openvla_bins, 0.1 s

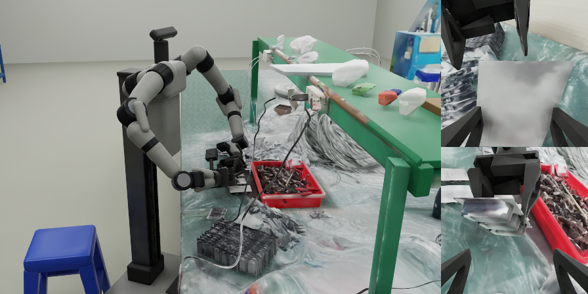R 12 120 1749, 37 6 93, 92 -16 -36, 80. L 25 119 1829, -32 58 -75, -82 24 53, 60. Camera 840, 0 -94 -34

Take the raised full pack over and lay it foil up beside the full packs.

128 131 127 116 128 135 228 126 129 131 138 135 122 158
